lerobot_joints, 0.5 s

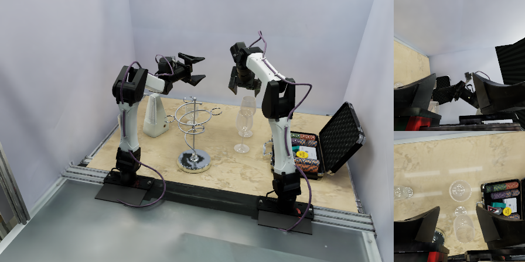R joints 32 117 129 -68 26 31, 431 -100 246, 64 -10 -76, -12 -99 2, 88. L joints -8 101 67 41 27 -91, 496 119 319, 81 -58 12, -13 2 99, 87. Camera -829 -173 859, 81 19 -55, 23 -97 0
{"right_j1.pos": 32.3, "right_j2.pos": 116.9, "right_j3.pos": 128.5, "right_j4.pos": -68.1, "right_j5.pos": 25.8, "right_j6.pos": 30.9, "right_grip.pos": 100, "left_j1.pos": -8.3, "left_j2.pos": 101.0, "left_j3.pos": 67.4, "left_j4.pos": 41.3, "left_j5.pos": 26.6, "left_j6.pos": -90.7, "left_grip.pos": 100}

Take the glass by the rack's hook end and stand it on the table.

{"right_j1.pos": 32.2, "right_j2.pos": 116.5, "right_j3.pos": 128.5, "right_j4.pos": -66.5, "right_j5.pos": 26.1, "right_j6.pos": 31.2, "right_grip.pos": 100, "left_j1.pos": -8.3, "left_j2.pos": 101.0, "left_j3.pos": 67.4, "left_j4.pos": 41.3, "left_j5.pos": 26.6, "left_j6.pos": -90.7, "left_grip.pos": 100}
